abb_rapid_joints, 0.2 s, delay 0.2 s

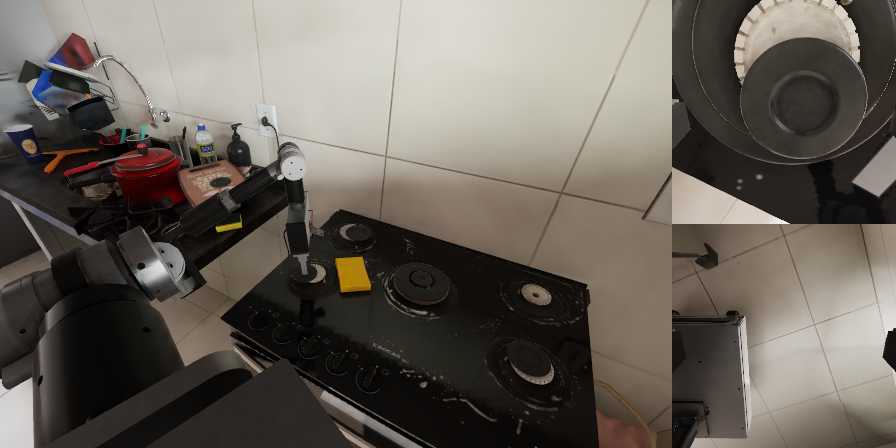R joints 137 -66 -90 -107 36 150 15, 463 -416 103, 4 1 -100, 1 -100 -1, 82. L joints -99 -39 87 -120 -62 115 12, 462 617 68, 5 -5 -100, -60 -80 1, 82. Torso joints 553. Base. Head 51 34. Camera 112 57 623, 52 64 -56, 78 -63 1
T_ROB_R: MoveAbsJ [137.2,-66.1,-90.3,-107.1,36.3,149.6,14.7], vmax, fine, tool0;
T_ROB_R: g_MoveTo 81.9;
T_ROB_L: MoveAbsJ [-98.7,-38.5,86.6,-119.9,-61.9,114.7,11.8], vmax, fine, tool0;
T_ROB_L: g_MoveTo 81.9;
Set_torso [552.9];
Set_base [0.0,0.0,0.0];
Set_head [50.9,34.0];

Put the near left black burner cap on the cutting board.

T_ROB_L: MoveAbsJ [-97.8,-38.8,86.6,-119.9,-61.2,114.0,12.3], vmax, fine, tool0;
T_ROB_L: g_MoveTo 82.0;
